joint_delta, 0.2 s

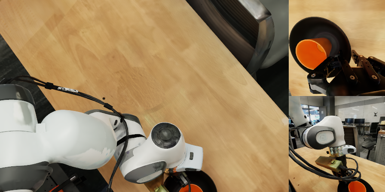R joints -16 25 -12 -131 -16 161 -13, 472 -278 53, 0 -21 -98, -1 98 -21, 27. Camera 289 -360 1478, 18 23 -96, 79 -61 0

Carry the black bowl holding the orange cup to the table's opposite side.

R500493501494501497498500
